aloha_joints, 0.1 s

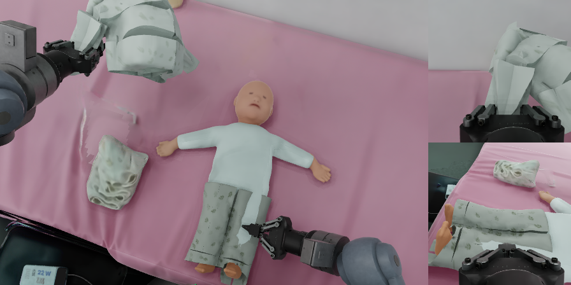R joints -79 52 20 126 -13 -11 -63, 269 -39 60, 16 74 -65, 97 0 25, 0. L joints 56 26 -18 -127 -122 12 -25, 517 335 316, 80 -6 -60, -9 -100 -1, 27. Camera 121 1 934, 36 8 -93, 22 -97 0
[0.978, 0.447, -0.321, -2.216, -2.126, 0.207, -0.432, 0.26, -1.379, 0.915, 0.353, 2.202, -0.225, -0.200, -1.094, 0.00]

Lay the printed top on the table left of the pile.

[1.134, 0.398, -0.414, -2.176, -2.175, 0.103, -0.641, 0.00, -1.379, 0.915, 0.353, 2.202, -0.225, -0.200, -1.094, 0.00]
